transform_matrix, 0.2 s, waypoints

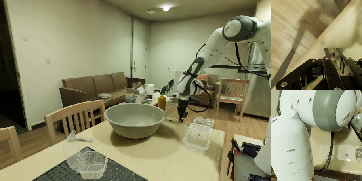R 469 -252 14, 0 0 -100, -65 76 0, 16. Camera 229 747 463, 54 -81 -23, -83 -56 2
matrix: -0.763 -0.646 -0.005 0.469 -0.646 0.763 0.000 -0.252 0.004 0.003 -1.000 0.014; gripper: 0.016

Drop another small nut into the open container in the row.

matrix: -0.763 -0.646 -0.004 0.459 -0.646 0.763 -0.002 -0.236 0.004 0.001 -1.000 0.049; gripper: 0.000
